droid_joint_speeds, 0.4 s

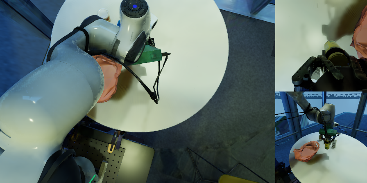R joints -11 21 2 -118 -1 138 -34, 589 -97 137, 2 -1 -100, -44 90 -1, 50. Camera 315 -186 921, 14 4 -99, 30 -95 0

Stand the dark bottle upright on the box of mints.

[0.12, 0.20, 0.01, 0.35, -0.01, -0.16, 0.25, 0.64]
